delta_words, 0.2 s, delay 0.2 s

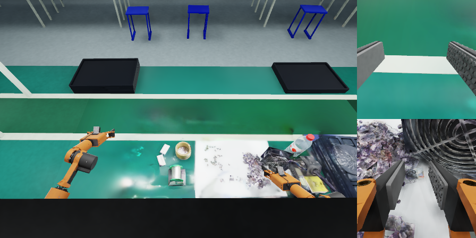R 484 907 332, -5 71 70, 100 -1 8, 30. L -397 798 502, -1 66 75, 100 -1 1, 72. Base. Camera 925, 0 81 59, 100 0 0

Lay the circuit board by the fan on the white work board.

R left 1 away 1 tipaway 0 close 1 L right 0 B500500500
